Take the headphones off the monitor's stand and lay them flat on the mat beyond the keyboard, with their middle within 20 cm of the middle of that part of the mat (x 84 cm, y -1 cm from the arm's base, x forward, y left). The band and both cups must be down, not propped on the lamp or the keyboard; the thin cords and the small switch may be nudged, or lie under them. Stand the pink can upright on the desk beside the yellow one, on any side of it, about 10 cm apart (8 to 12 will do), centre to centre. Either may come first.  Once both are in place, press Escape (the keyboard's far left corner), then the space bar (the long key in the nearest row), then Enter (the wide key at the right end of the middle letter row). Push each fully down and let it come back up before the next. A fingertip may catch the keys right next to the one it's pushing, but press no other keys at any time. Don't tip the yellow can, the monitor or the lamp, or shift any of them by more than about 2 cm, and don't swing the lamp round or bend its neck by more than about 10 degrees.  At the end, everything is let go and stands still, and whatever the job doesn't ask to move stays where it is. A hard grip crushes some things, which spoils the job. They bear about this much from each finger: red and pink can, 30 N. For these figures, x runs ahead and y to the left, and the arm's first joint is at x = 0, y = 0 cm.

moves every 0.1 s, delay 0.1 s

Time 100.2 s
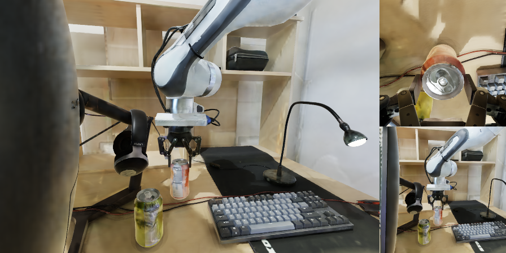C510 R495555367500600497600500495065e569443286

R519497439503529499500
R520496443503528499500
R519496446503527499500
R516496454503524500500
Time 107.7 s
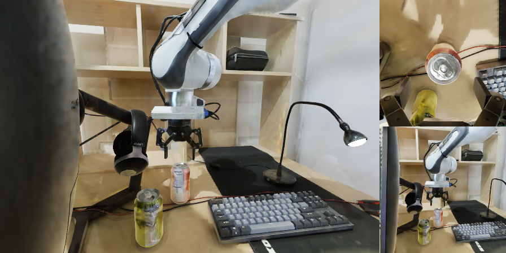C510 R495550369500600499600500491089e568441284

R501506501
R499508503498500498500
R497510506
R496510507
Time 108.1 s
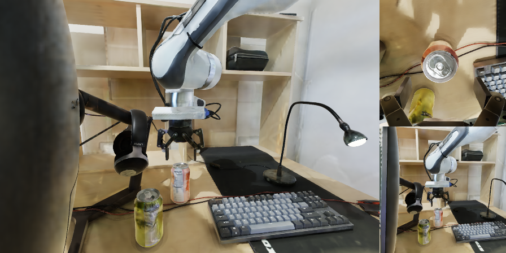C510 R496551368502600497600497491089e568442285

R495512508498500499500
R495513507
R495512508498500499500
R495513507
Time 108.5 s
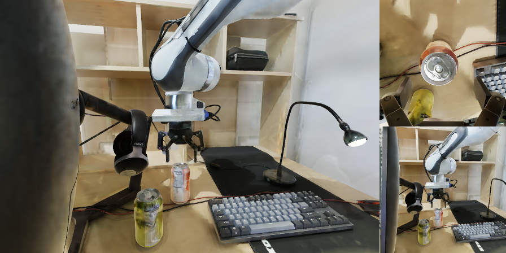C510 R496553368503600496599496490089e567443286

R495513507
R495512507499500499500
R495513507
R495513507
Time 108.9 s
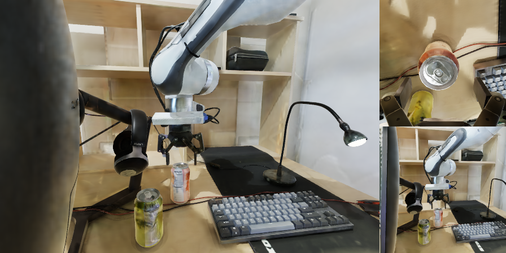C510 R496556368504600494599495490089e567445287

R494513507
R495514506
R495514507
R494513507
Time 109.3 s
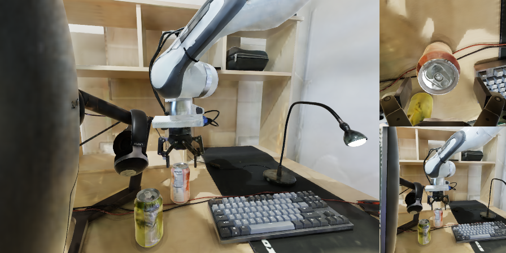C510 R497558368505600493599495490089e566447288

R494514507
R494515508
R493514508
R493512509
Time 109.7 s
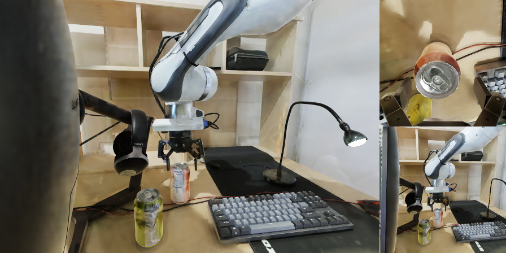C510 R497560368505600492599494490089e566447288

R492509509
R492507509
R492507509503500501500
R493506508
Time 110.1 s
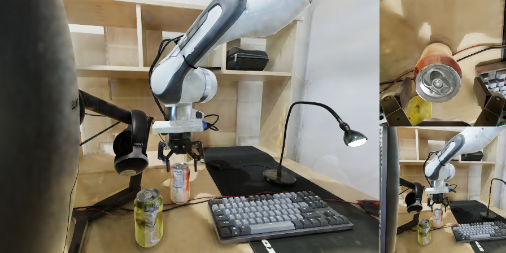C510 R496561368505600492599494490089e565448289

R496505506
R498503504
R500501502
hold
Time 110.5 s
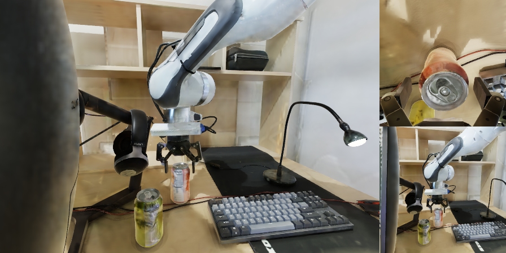C510 R495563370505600494599495491089e564450289

hold
hold
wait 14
R501499499500500500476
R501499499500500500476
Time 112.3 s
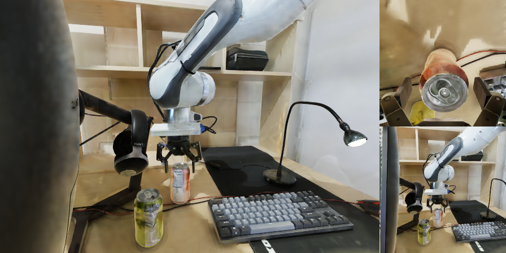C510 R495563370505600495599495490087e564450289

R500499499500500500479
R500499499500500500489
hold
hold
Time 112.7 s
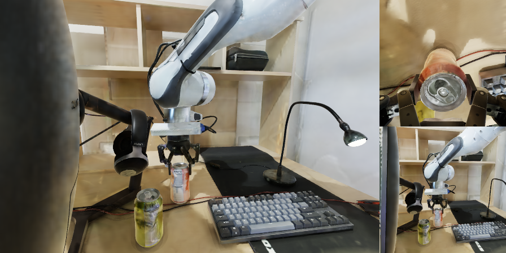C510 R495563370505600495599495490065e564450289

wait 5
R500492500501499501500
R499484500503499502500
R500479500503499503500
R501476499504500503500
R502480498503500503500
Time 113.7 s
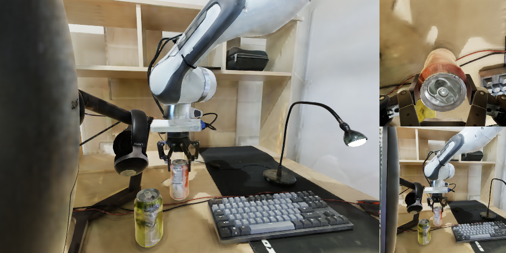C510 R494558371503600498600497491065e565447287

R503484497502500503500
R503492498
R503497498
R501500499
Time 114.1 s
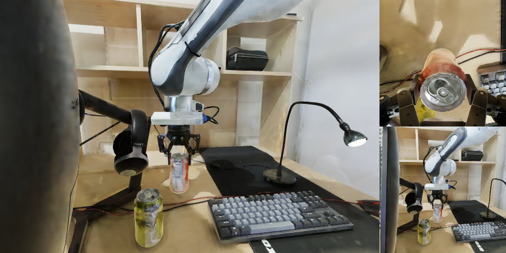C510 R495554371501600501600499491065e567443285

hold
hold
hold
hold
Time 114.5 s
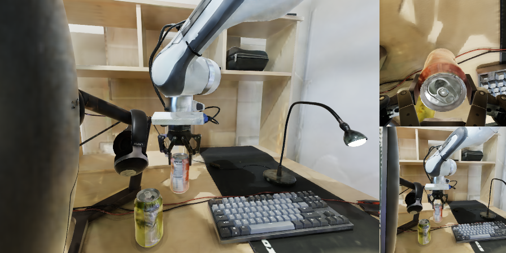C510 R495554370501600501600499490065e567443285

hold
hold
hold
hold
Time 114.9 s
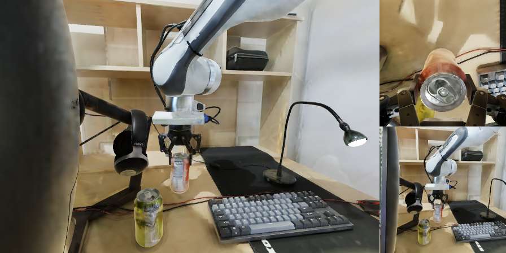C510 R495554371500600500600500490065e567443285

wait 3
R503501486500505500500
R506502473500510500500
R511501453500517500500
R515499438500523499500
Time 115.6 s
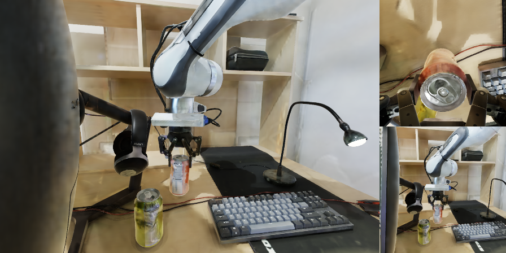C510 R495556366499600499599501483065e568440283

R518496430500525499500
R521494428501526498500
R522494436501523498500
R522494445502521498500
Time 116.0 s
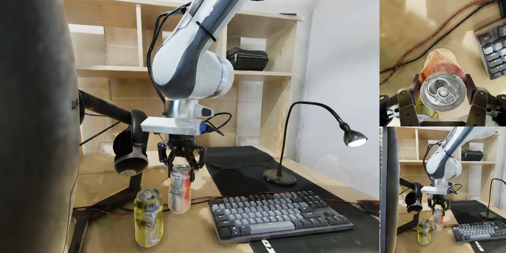C510 R498556346499600498592500461065e571431274

R518499461502516499500
R515503474502513499500
R511510486501509500500
R507514493501506500500
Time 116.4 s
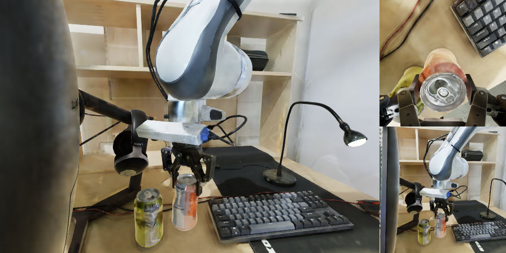C510 R502558335500600499586500450065e573426268

R504516498501504500500
R501517501501503499500
R498513502501503499500
R497510504
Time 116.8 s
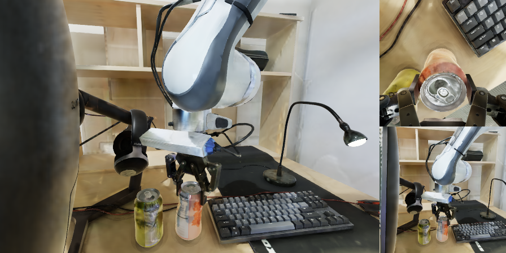C510 R504561334500600499585500448065e573426267

R496506505
R497504505
R497503505
R497503505
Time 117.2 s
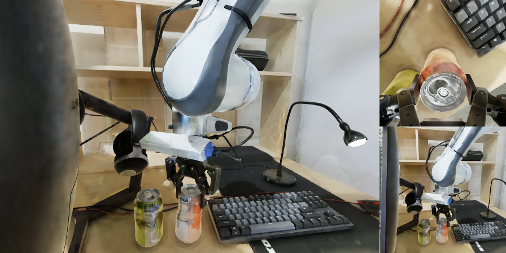C510 R504562333500600499585500447065e572426268

R497503505
R497502504
R497501504
R498500504
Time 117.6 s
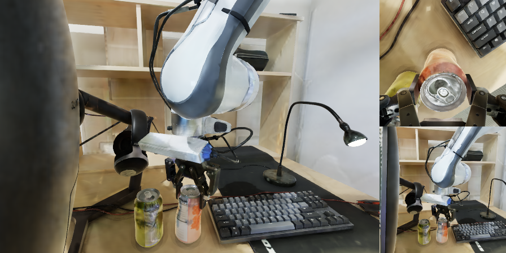C510 R503563334500600500584500446065e571427268

R499500503
hold
hold
R502500499
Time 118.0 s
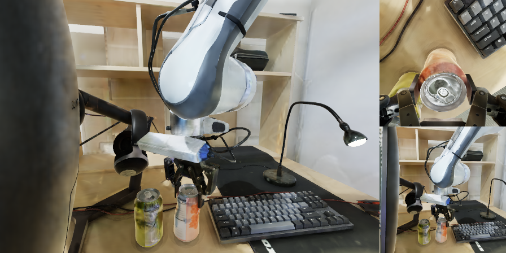C510 R502563335500600500584500446065e571427268

R502500499
R502500499
R502500499
R502500499
R502500499
R502500499
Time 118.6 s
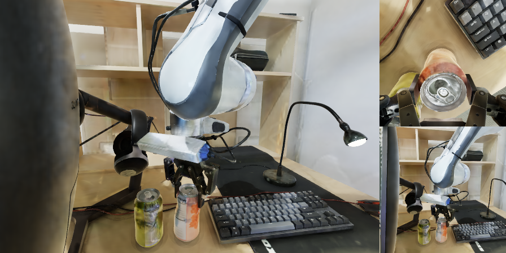C510 R503563335500600500584500446065e571427268

R502500499
R502500499
R502500499
R502500499
R502500499
R502500499500500500519
R502500499500500500519
R501500499500500500516
R500499500500500500507
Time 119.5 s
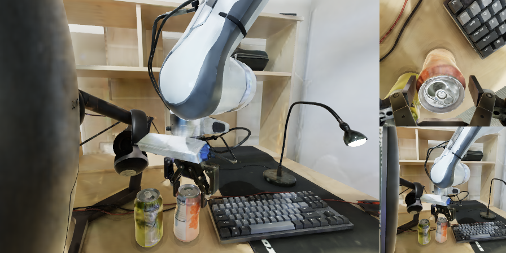C510 R503563335501600500584499446084e571427268

hold
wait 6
R499483500
R499468500
R498454502497501502472
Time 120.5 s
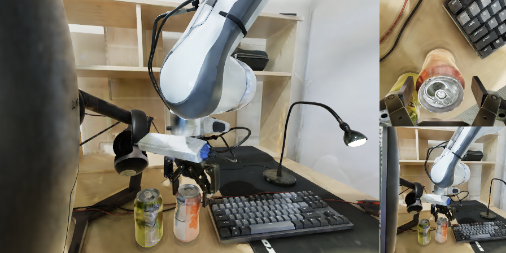C510 R503561335501600500584499446084e572426267

R496445503494503504472
R491453505488506509474
R486465507483507513485
R482477510480508516495
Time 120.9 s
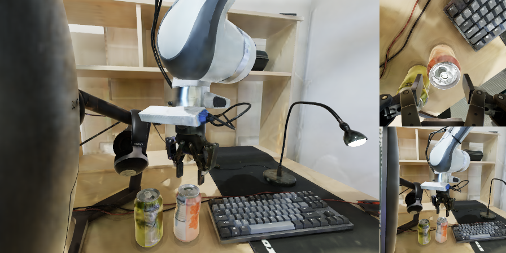C510 R503547337496600493581499441055e576423265

R479484513478508517500
R475488515478509518500
R472490516477509519500
R470491517477509519500
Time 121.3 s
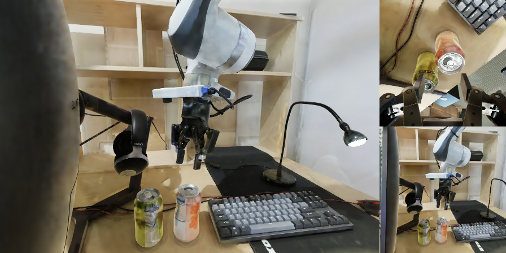C510 R500541341480595475574498432056e578426271

R469490518477509519500
R469488520477509519500
R468487521478510520500
R467485523478510520500
